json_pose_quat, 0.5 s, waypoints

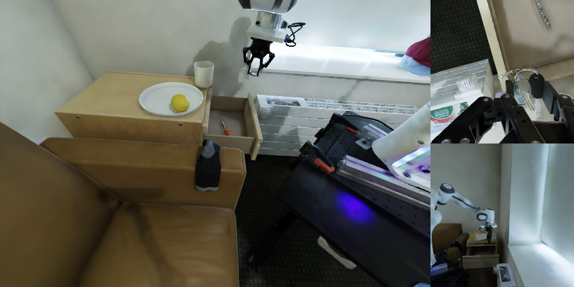R 572 -77 125, 2 7 -100, 87 49 5, 39. Camera 155 574 423, 48 -50 -72, -68 -73 6
{"arm": {"position": [0.572, -0.077, 0.125], "rotation": [0.007, -0.504, -0.863, -0.034], "gripper": 0.039}}

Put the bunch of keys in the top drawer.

{"arm": {"position": [0.626, -0.034, 0.070], "rotation": [-0.015, -0.431, -0.901, -0.041], "gripper": 0.000}}
